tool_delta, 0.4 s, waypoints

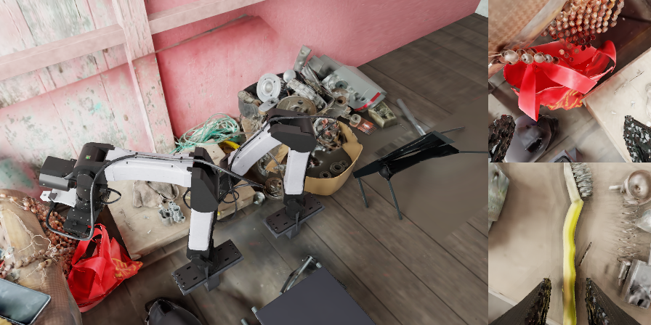R -132 1043 752, -36 91 23, 53 -1 85, 32. L -406 810 535, -33 94 3, 11 1 99, 93. Camera 1064, 0 74 68, 100 0 0

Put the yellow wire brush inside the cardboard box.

R495501504500498499499 L500500500500500500501
